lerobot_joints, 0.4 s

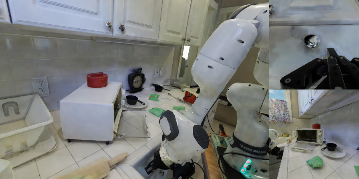R joints 62 28 -33 -142 -100 167 161, 411 177 -105, 46 -23 -85, 47 88 1, 0. Camera 348 647 435, 29 -90 -31, -94 -33 6
{"j1.pos": 62.1, "j2.pos": 27.8, "j3.pos": -33.3, "j4.pos": -142.0, "j5.pos": -99.7, "j6.pos": 166.6, "j7.pos": 161.0, "grip.pos": 0}

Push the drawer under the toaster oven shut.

{"j1.pos": 61.2, "j2.pos": 17.5, "j3.pos": -33.2, "j4.pos": -148.6, "j5.pos": -80.3, "j6.pos": 167.5, "j7.pos": 136.5, "grip.pos": 17}
